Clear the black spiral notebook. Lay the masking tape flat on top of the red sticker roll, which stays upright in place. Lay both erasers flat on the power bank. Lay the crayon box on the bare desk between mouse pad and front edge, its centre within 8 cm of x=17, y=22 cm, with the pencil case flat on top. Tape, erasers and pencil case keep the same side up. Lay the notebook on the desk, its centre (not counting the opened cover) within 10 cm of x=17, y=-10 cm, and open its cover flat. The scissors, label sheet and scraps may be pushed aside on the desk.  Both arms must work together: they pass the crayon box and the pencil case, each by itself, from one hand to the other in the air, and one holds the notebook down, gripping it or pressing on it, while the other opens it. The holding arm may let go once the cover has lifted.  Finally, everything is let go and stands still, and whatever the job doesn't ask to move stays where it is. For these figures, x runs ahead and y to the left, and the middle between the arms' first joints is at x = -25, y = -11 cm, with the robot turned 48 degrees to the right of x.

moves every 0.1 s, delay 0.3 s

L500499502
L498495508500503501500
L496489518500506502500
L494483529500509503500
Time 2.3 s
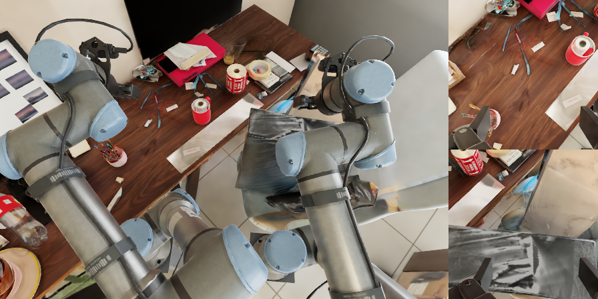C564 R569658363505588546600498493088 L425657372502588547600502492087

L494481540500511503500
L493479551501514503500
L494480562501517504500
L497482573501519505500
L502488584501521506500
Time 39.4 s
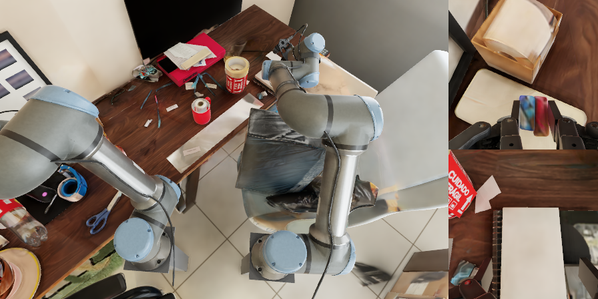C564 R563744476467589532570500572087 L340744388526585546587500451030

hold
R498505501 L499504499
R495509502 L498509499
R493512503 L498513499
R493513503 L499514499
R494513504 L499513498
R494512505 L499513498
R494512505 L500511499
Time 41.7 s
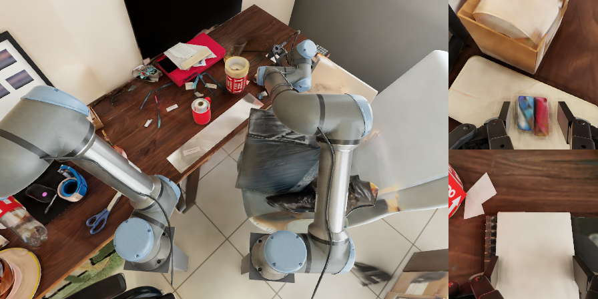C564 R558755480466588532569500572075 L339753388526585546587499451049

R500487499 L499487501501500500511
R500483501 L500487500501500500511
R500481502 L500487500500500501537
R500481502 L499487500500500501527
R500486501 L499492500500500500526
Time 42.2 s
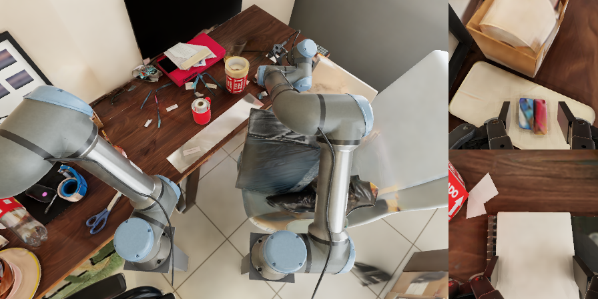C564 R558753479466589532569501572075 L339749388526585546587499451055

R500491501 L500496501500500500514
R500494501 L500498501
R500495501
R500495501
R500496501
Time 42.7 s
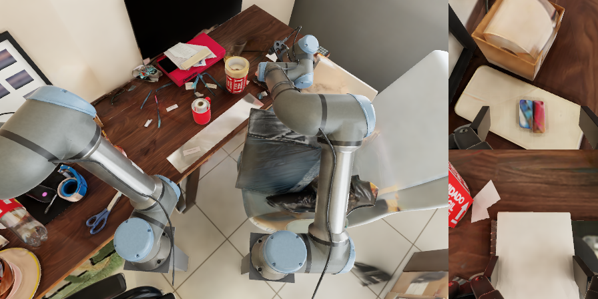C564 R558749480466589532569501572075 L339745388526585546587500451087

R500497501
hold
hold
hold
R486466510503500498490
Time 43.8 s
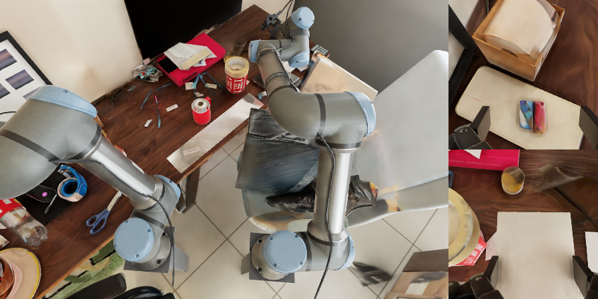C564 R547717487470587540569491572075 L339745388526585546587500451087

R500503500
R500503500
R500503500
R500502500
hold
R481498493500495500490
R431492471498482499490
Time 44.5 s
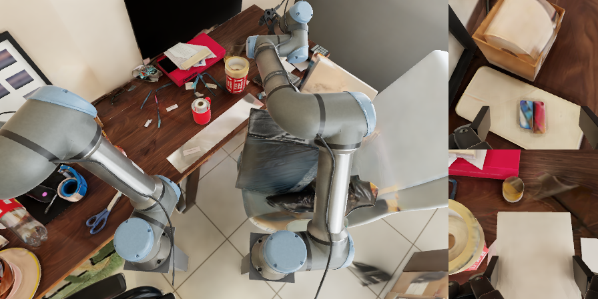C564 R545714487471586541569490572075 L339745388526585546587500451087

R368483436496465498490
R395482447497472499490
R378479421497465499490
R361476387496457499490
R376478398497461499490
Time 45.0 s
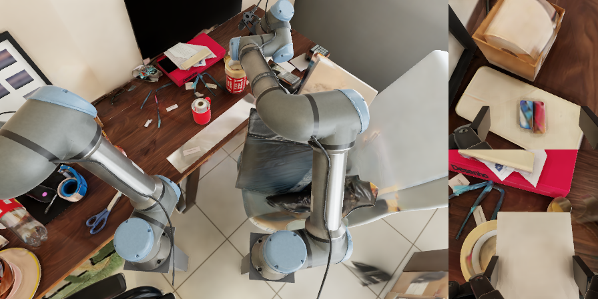C564 R517712475463588529548492587075 L339745388526585546587500451087

R398478390497463500490
R410480379496461501490
R420482392497466501490
R451485418498475501490
R471490444499484500490
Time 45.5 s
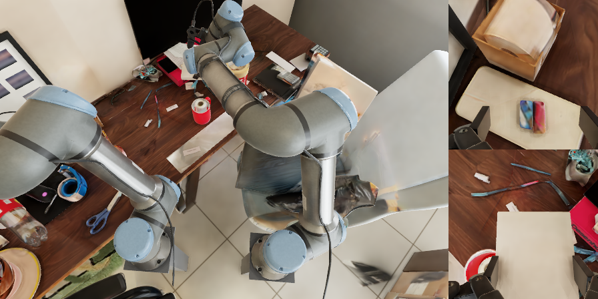C564 R465704434455589500493497600075 L339745388526585546587500451087

R476491452499486501490
R495496488500497501490
hold
R500498500
R500498500
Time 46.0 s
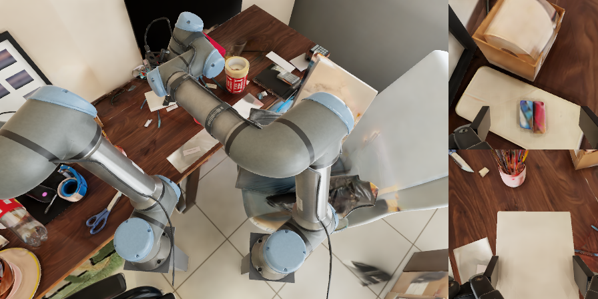C564 R443699401457588481460500591075 L339745388526585546587500451087

R500498500
R501498500
hold
hold
hold
hold
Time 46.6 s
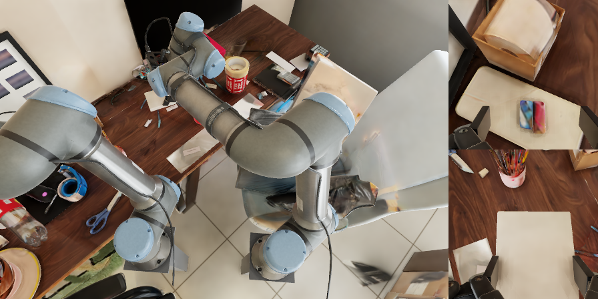C564 R443698401457588481460500592075 L339745388526585546587500451087

L509491504501502499500
L534466515502508498500
L567436526504514497500
L591419529504517497500
L593423522504516497500
L569446512503512497500
L533474504502506498500
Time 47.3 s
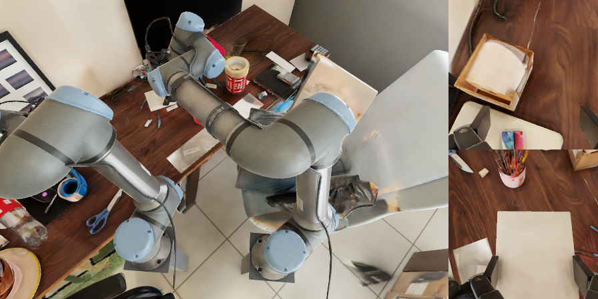C564 R443698401457588481460500592075 L355730393533583545581499442087

L508494501
hold
hold
hold
L516494503501503499500
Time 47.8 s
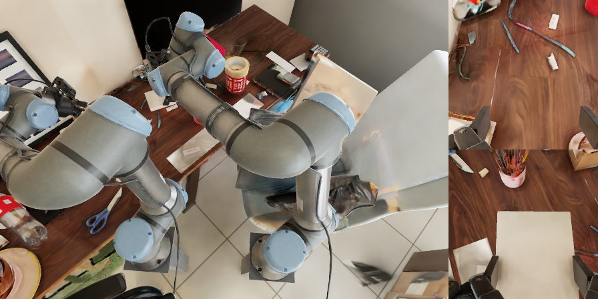C564 R443698401457588481460500592075 L376713397542580543573499432087

L556477509503512497500
L605456511505523494500
L634444505507529493500
L630445495507528493500
L593461490505519494500
L544481493502509497500
L511495498
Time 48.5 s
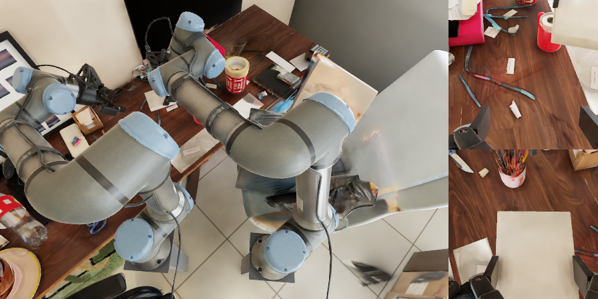C564 R443698401457588481460500592075 L413697398558574534551499414087

hold
hold
hold
hold
L503503501
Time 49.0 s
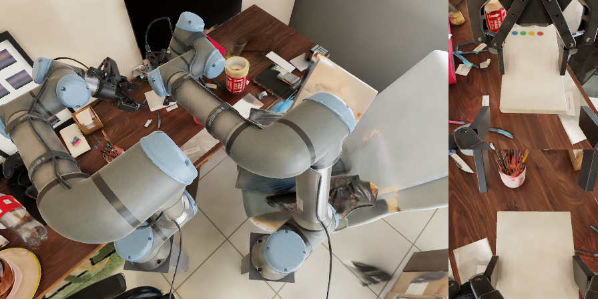C564 R443698401457588481460500592075 L430690396565571528540500409087

L506506502
L509509503
L509509504
L509510504
L508510504
L508510504
L508510504
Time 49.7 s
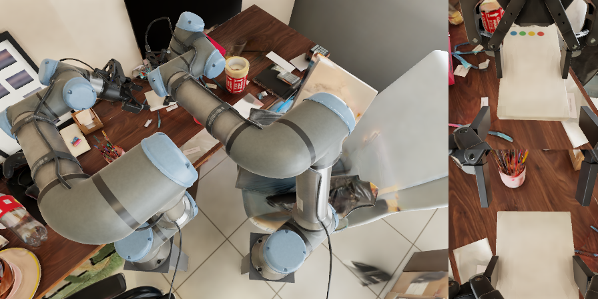C564 R443698401457588481460500592075 L433693397564571528540500408087

L509510504
L509510503
L506506502
L502503501
L500501500500500499460
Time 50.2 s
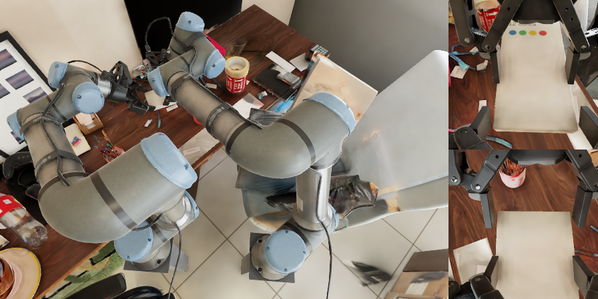C564 R443698401457588481460500592075 L437697399564571528540500409087

L500500500500500499460
L500500500500500500460
L500500500500500500460
L500501500500500500460
L500500500500500500460
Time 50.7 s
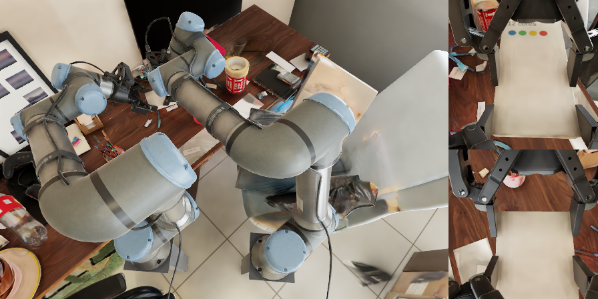C564 R443698401457588481460500592075 L438698399565571529540500408079

R499500500500500500514
R499500500500500500512
R499500500500500500512
R499500500500500500507
R501496501
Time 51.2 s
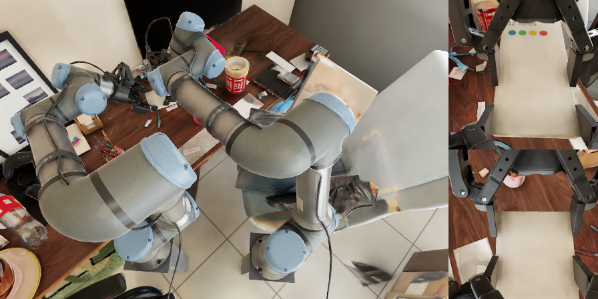C564 R443698401457588481460500592075 L438698399565571528540500409079

R503493502
R505492502
R505489502 L500497500
R504487501 L500495500
R503484502 L500492500
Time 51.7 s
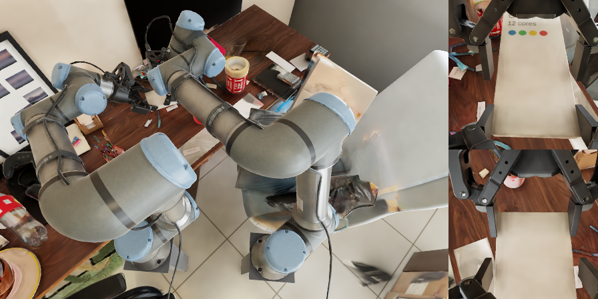C564 R443697401457588481460500592087 L438698399565571528540500409079

R504485502 L500491500
R504484502 L500490500
R504485501 L500491500
R502490501 L500494500
R502495500 L500497500
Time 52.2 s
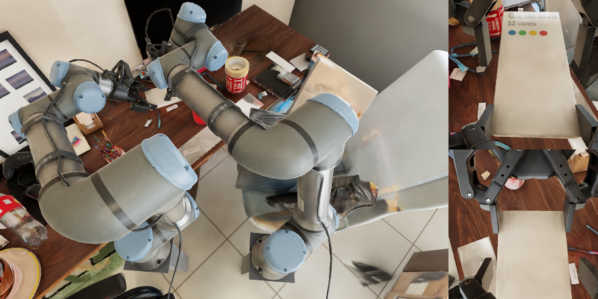C564 R445691402457588481460500592087 L438696399565571528540500409079

hold
hold
hold
hold
hold
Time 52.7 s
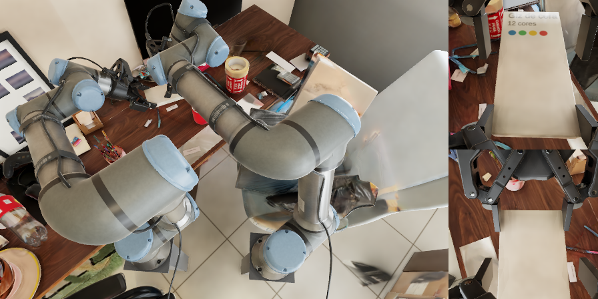C564 R445688402457588481460500592087 L438694399565571528540500409079

L495500498
L483500493500497500490
L464500485500493500490
L448501475500489499490
L437502464499487499490
L432502454499485499490
L431501446500483499490
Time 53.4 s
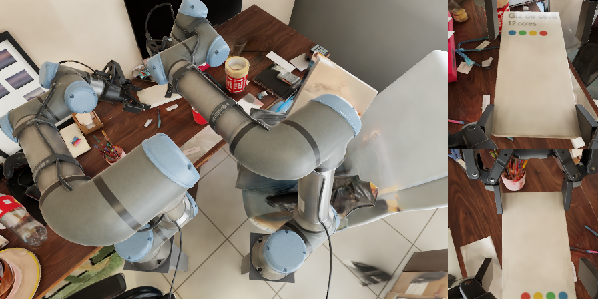C564 R446688402457588481460500592087 L430693396563571532545500411079

L434501440501482498490
L441500436501482497490
L449500436501482497490
L459500437502482498490
L468500442502483498490
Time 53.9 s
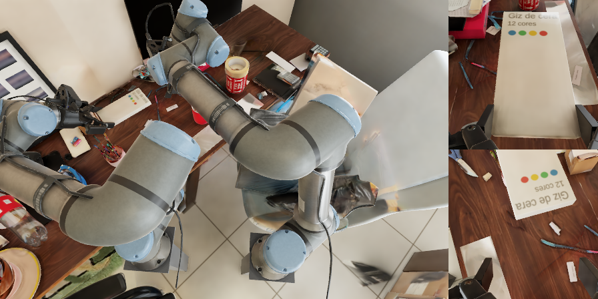C564 R446688402457588481460500592087 L399694374555570547566498425079

L476500449503485498490
L483499459502488498490
L489500470502491499490
L495500482501494500490
L498501492
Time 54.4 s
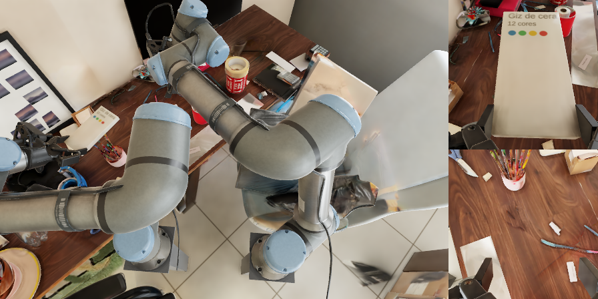C564 R446688402457588481460500592087 L382693350544567560582497443079

L500501498
hold
hold
hold
L497503497
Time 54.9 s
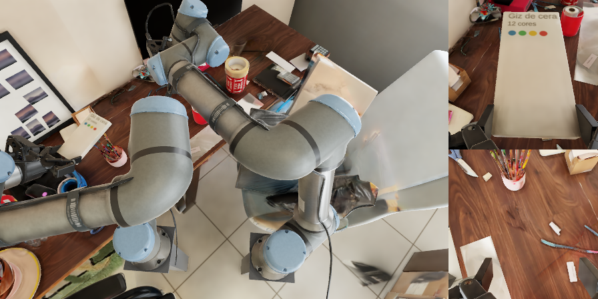C564 R446688402457588481460500592087 L379693342538565565587498451079

L489509487500497500490
L479518471499493501490
L471528455497489501490
L468536442496487501490
L470541431496485501490
L475544422496483501490
L483546418496482501490
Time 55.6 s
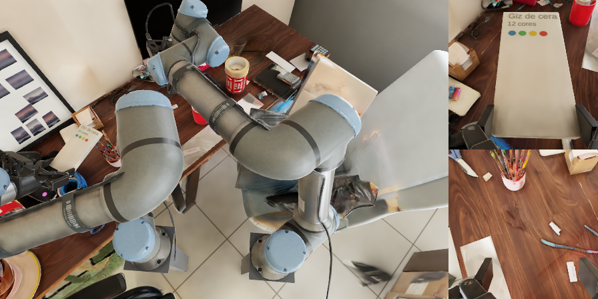C564 R446688402457588481460500592087 L371700331531567567591498459079

L492546418496481500490
L502544422497482500490
L509540429497483500490
L514535439497486499490
L515529451497488499490
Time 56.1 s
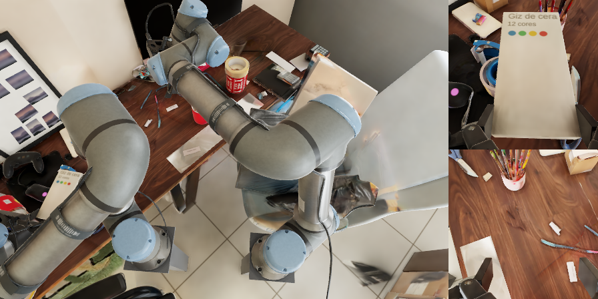C564 R446688402457588481460500592087 L361721296511572569599498486079

L514522465498491499490
L510514479499494500490
L505506492
L501501498
hold
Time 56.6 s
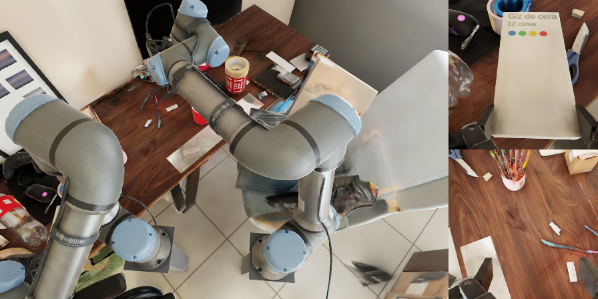C564 R446688402457588481460500592087 L366734273499574567600497505079

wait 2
L499510500501496501490
L498531500503488502490
L497549503504481504490
L497544505504482503490
L498522504502490502490
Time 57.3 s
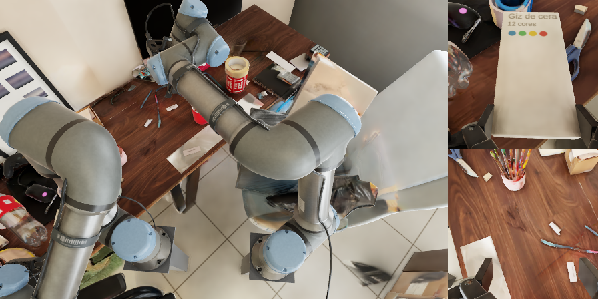C564 R446688402457588481460500592087 L366738270495574567599498510079

L499505501501497500490
hold
hold
hold
hold
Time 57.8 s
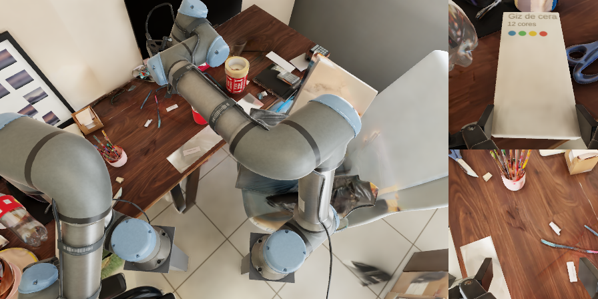C564 R446688402457588481460500592087 L366750271480571568596500528079

R512506519500504497500
R546520565501516491500
R598538620502532483500
R580531594502526487500
R609537601501530485500
R637543601501534483500
R623538588500530485500
R607532559500524487500
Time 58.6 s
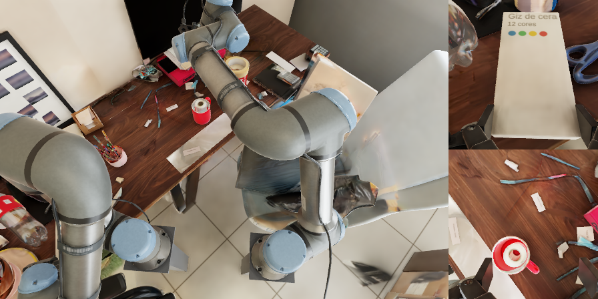C564 R474698434468595494490502599087 L366750271480571568596500528079

R575522536500516491500
R564519530500514493500
R515506507500503499500
R500502501
R500502501
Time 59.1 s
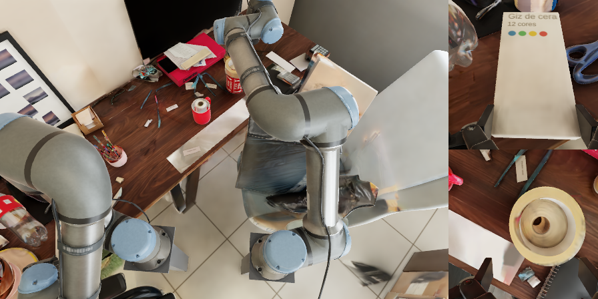C564 R525712465488599504530500595087 L366750271480571568596500528079

R500502500
R500502500
R500502500
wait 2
R536518515500507496500
R620558540500523489500
R612552537500521489500
R651569532499527487500
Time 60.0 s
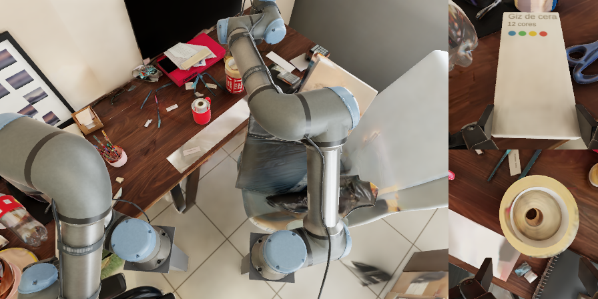C564 R528714466489599504532500595087 L366750271480571568596500528079

R626555517499522489500
R608547513500519491500
R529511502501505497500
hold
R499497500
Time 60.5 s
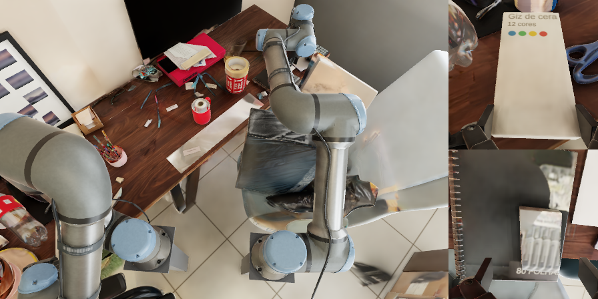C564 R586741477508600503563493577087 L366750271480571568596500528079

R499496501
R499496501
R500497501
R500498501
hold
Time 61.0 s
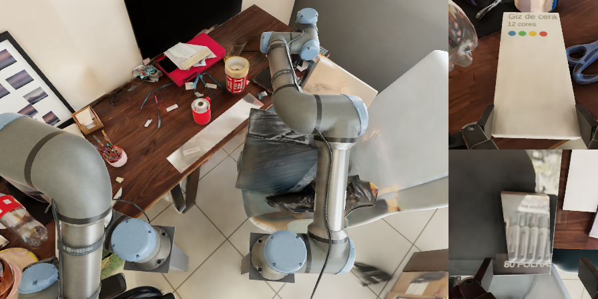C564 R590743478510599503565492576087 L366750271480571568596500528079

hold
hold
R498504499500497500490
R496509498500494500490
R496513498500493500488 L500505500
R497514499500495500500 L500509500
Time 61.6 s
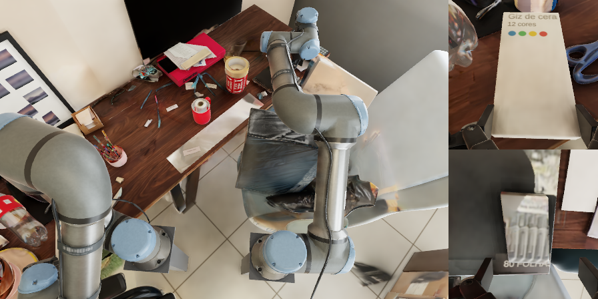C564 R590742478510599503564491576087 L366750271480571568596500528079

R499515500 L500513500
R500517500 L500512501
R501519500 L501511501
R502519499 L501510501
R502519499 L500509501
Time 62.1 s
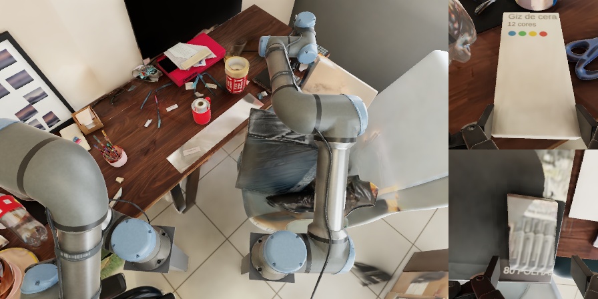C564 R589747478510599505559491580074 L365753271480571568596500528079

R502518499 L500508501
R502514499 L500505501
R502509499 L500503501
R501506499
R501505499499500500460 L500500500500500500514
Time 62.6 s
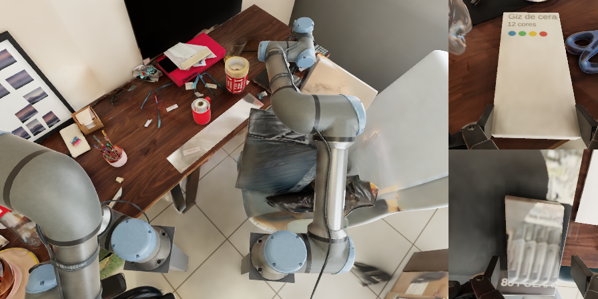C564 R589753478510599505559491580074 L366757271481571568596500528079

R501504499499500500460 L500500500500500500509
R501504499499500500460 L500500500500500500508
R500503499500500500460 L500500500500500500507
R500503499500500500460 L500496500
R500503499500500500460 L500492500
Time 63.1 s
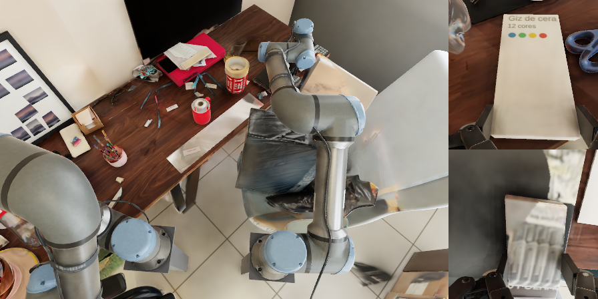C564 R589754478510599504559491581056 L366758271481571568596500528084

R500503499 L500492499
R500498499 L500492500
R500493499 L500490500
R500489499 L500488499
R500484500 L500488499
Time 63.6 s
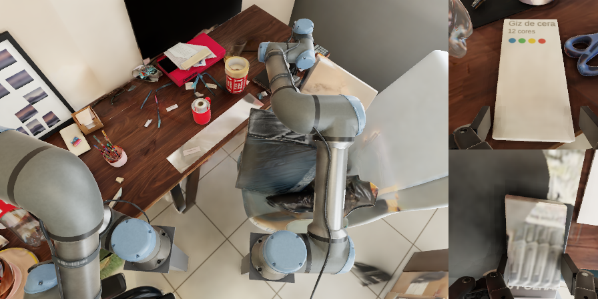C564 R589754478510599504559491581056 L366755272481571568596499528087

R500483500 L500488499
R500483500 L500488499
R500488501 L500492499
R500493501 L500497499
R500497501
